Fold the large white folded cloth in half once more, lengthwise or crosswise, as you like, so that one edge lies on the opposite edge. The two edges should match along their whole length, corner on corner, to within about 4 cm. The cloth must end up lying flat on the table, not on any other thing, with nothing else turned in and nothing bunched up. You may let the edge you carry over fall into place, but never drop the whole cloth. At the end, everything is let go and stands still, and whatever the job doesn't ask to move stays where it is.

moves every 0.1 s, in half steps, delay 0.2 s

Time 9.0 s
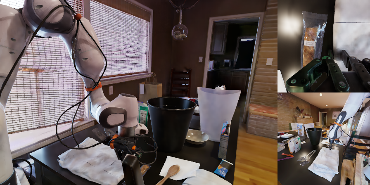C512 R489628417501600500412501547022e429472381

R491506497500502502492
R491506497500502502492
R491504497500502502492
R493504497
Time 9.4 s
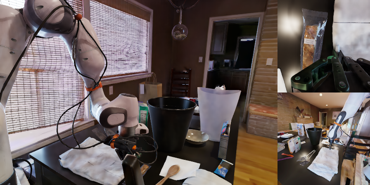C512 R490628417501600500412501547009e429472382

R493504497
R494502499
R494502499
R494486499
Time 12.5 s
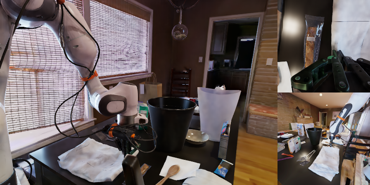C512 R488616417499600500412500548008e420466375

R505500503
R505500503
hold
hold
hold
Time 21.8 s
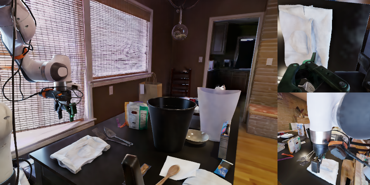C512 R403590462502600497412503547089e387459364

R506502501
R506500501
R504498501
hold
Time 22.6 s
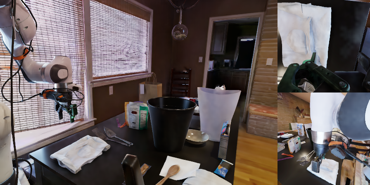C512 R403590462500600500412499547089e387459364

hold
hold
hold
hold
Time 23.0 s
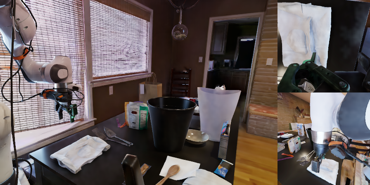C512 R403590462500600500412499547089e387459364

hold
hold
hold
hold
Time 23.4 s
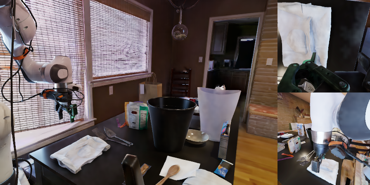C512 R403590462500600500412499547089e387459364

hold
hold
hold
hold
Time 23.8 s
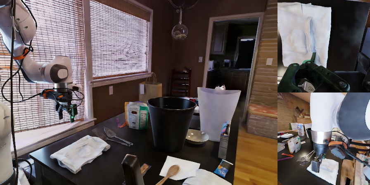C512 R403590462500600500412499547089e387459364

done
